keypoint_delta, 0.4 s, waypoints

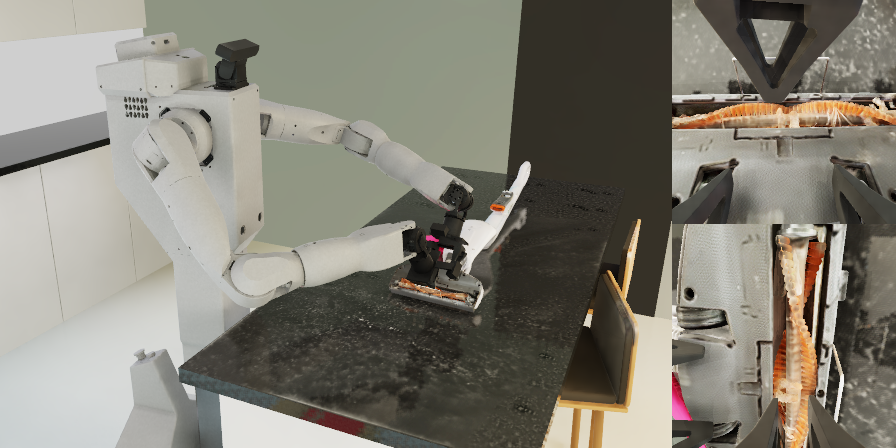R 269 814 1750, 38 81 46, -40 59 -71, 18. L 301 794 1814, -30 82 -48, -85 0 53, 62. Base. Camera 885, 0 34 94, 100 0 0

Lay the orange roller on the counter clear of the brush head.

R505505499501501497504496503 L501501499495500501503499496 B500500500
